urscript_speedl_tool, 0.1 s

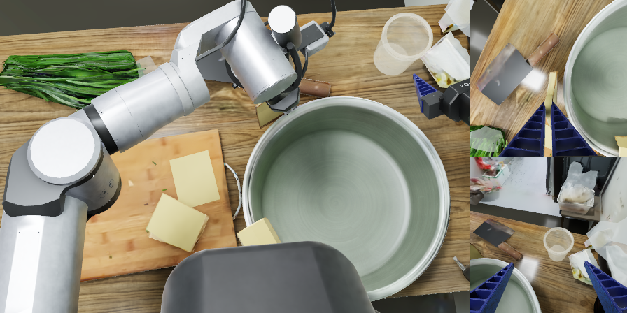R 346 890 334, -30 60 74, 93 2 37, 103. L 71 953 316, 23 96 16, 58 0 -82, 10. Camera 1148, 0 98 20, 100 0 0

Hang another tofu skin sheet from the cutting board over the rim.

speedl(in_tool([0.000, 0.000, 0.000, 0.00, 0.00, 0.00]), a=5) # right
rq_move(0) # right
speedl(in_tool([0.000, 0.000, 0.000, 0.00, 0.00, 0.00]), a=5) # left
rq_move(255) # left
